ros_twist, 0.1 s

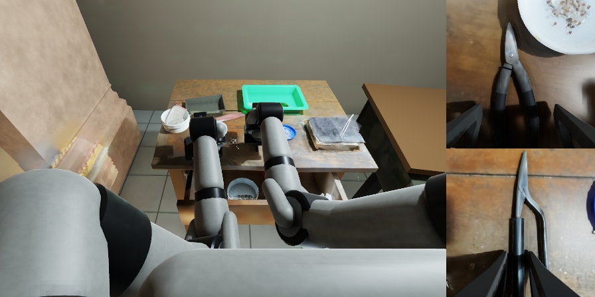R 633 -64 13, 49 0 -87, 1 -100 1, 21. L 573 124 18, 50 8 -86, 15 -99 -1, 69. Base. Camera 62 57 574, 69 0 -72, 0 -100 0

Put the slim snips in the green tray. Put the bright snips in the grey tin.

right_twist: {linear: {x: 0.002, y: -0.005, z: -0.009}, angular: {x: 0.00, y: 0.00, z: 0.00}}
right_gripper: {position: 0.021}
left_twist: {linear: {x: -0.002, y: -0.017, z: -0.023}, angular: {x: -0.04, y: 0.01, z: 0.01}}
left_gripper: {position: 0.070}
cmd_vel: {linear: {x: 0.000, y: 0.000}, angular: {z: 0.00}}
